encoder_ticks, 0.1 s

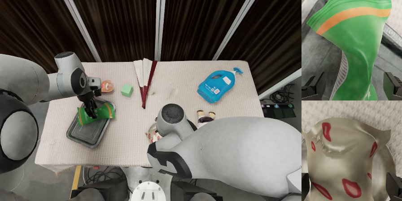R joints 15 6 12 -162 -5 168 47, 323 -74 49, 1 1 -100, -86 -50 -1, 85. L joints 4 21 3 -131 -6 130 40, 427 288 49, -36 -11 -92, -89 -26 38, 66. Camera 161 -16 842, 39 1 -92, 4 -100 0
2222,2111,2188,206,1992,3957,2580,85,2094,2283,2080,553,1976,3523,2508,66

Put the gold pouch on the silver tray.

2241,2158,2161,231,1941,3972,2629,85,2094,2291,2079,552,1973,3535,2519,66
